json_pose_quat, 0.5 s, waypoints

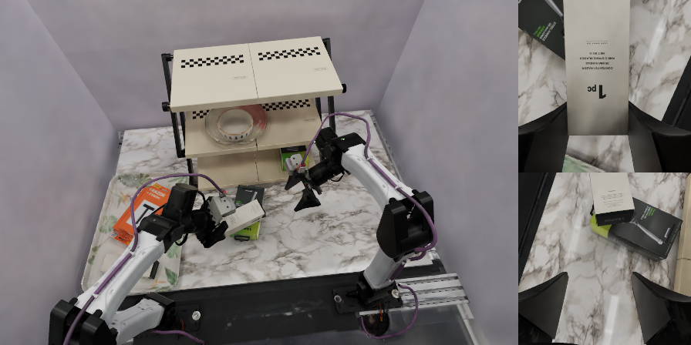R 274 -107 188, -19 83 -52, 97 23 1, 70. L 221 123 134, 27 -66 -70, -93 -37 -1, 56. Camera -140 20 962, 55 -4 -83, -10 -99 -2
{"right": {"position": [0.274, -0.107, 0.188], "rotation": [0.380, -0.540, -0.686, -0.307], "gripper": 0.070}, "left": {"position": [0.221, 0.123, 0.134], "rotation": [0.212, 0.762, -0.522, 0.320], "gripper": 0.056}}

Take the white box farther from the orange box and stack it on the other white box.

{"right": {"position": [0.248, -0.090, 0.174], "rotation": [0.223, -0.586, -0.698, -0.345], "gripper": 0.051}, "left": {"position": [0.208, 0.167, 0.133], "rotation": [0.149, 0.856, -0.354, 0.346], "gripper": 0.045}}
